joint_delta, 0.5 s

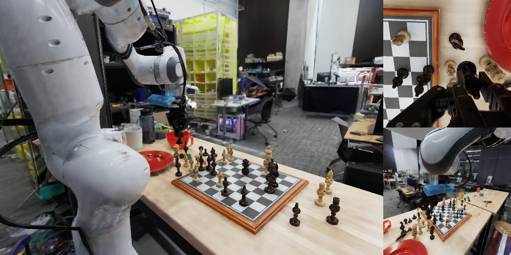R joints 11 -12 21 -135 5 127 28, 410 261 179, 3 2 -100, -2 100 2, 21. Camera -100 -405 431, 64 73 -26, 75 -66 -3

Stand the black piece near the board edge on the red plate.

R575728588697381488746479
